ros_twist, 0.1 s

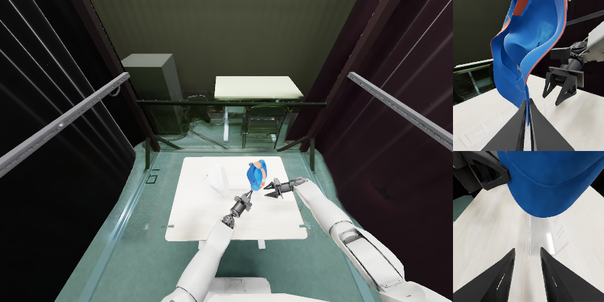R 577 -194 74, 0 89 -46, 100 1 0, 39. L 543 -88 141, 76 -65 4, -64 -76 -13, 5. Base. Camera 158 59 913, 68 -1 -74, -1 -100 0

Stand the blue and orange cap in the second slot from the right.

right_twist: {linear: {x: 0.000, y: 0.000, z: 0.000}, angular: {x: 0.00, y: 0.00, z: 0.00}}
right_gripper: {position: 0.040}
left_twist: {linear: {x: -0.003, y: 0.015, z: -0.025}, angular: {x: 0.03, y: 0.01, z: 0.02}}
left_gripper: {position: 0.000}
cmd_vel: {linear: {x: 0.000, y: 0.000}, angular: {z: 0.00}}
